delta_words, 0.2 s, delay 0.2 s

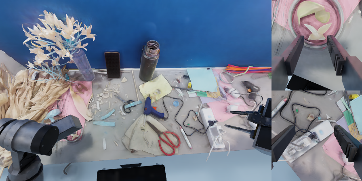R 392 423 96, -18 92 36, 47 -24 85, 53. L -256 563 49, -5 100 7, 85 1 53, 30. Camera 622, 5 90 44, 100 -6 0

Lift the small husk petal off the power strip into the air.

R left 12 down 36 away 34 tipnear 6 ccw 16 tipright 3 close 1 L right 0 close 1
